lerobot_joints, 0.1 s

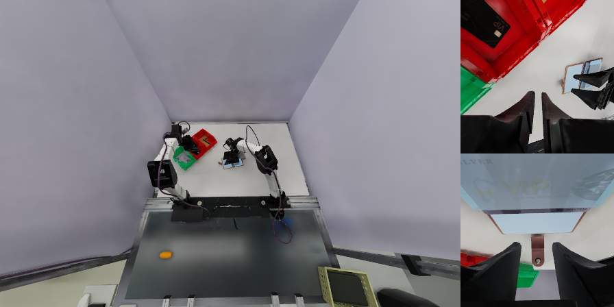R joints 38 127 98 -54 -14 117, 317 43 33, -7 26 -96, -98 -22 1, 40. L joints 5 95 77 -46 25 -20, 369 260 146, 43 -38 -82, 22 -84 50, 11. Camera -162 13 954, 51 -1 -86, -1 -100 0
{"right_j1.pos": 38.3, "right_j2.pos": 127.4, "right_j3.pos": 97.8, "right_j4.pos": -53.9, "right_j5.pos": -13.7, "right_j6.pos": 117.2, "right_grip.pos": 46, "left_j1.pos": 5.2, "left_j2.pos": 95.0, "left_j3.pos": 76.6, "left_j4.pos": -46.0, "left_j5.pos": 24.7, "left_j6.pos": -20.1, "left_grip.pos": 12}

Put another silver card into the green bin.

{"right_j1.pos": 38.2, "right_j2.pos": 127.0, "right_j3.pos": 98.9, "right_j4.pos": -55.5, "right_j5.pos": -14.0, "right_j6.pos": 117.3, "right_grip.pos": 46, "left_j1.pos": 5.2, "left_j2.pos": 95.0, "left_j3.pos": 76.6, "left_j4.pos": -46.0, "left_j5.pos": 24.7, "left_j6.pos": -20.1, "left_grip.pos": 13}
